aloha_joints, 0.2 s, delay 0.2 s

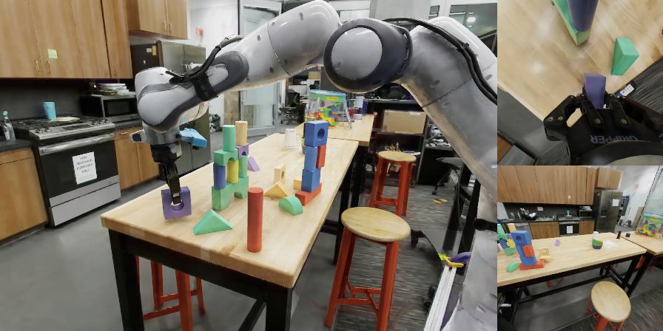R joints 12 41 2 -73 -8 111 -45, 710 141 73, -5 -12 -99, -88 48 -2, 37. Camera 88 582 399, 60 -74 -30, -77 -63 1
[0.202, 0.708, 0.039, -1.279, -0.135, 1.929, -0.793, 0.42]

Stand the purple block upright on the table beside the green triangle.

[0.203, 0.722, 0.038, -1.282, -0.137, 1.926, -0.791, 0.00]
